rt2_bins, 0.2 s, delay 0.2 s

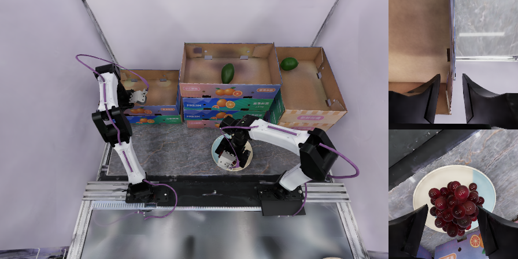R 162 -94 90, -25 23 -94, 52 85 7, 84. L 407 438 164, 2 -6 -100, -100 4 -2, 37. Camera -180 47 955, 49 3 -87, -1 -100 -5

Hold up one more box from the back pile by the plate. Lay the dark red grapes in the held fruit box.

0 128 128 127 128 128 129 0 128 128 127 129 129 128 255
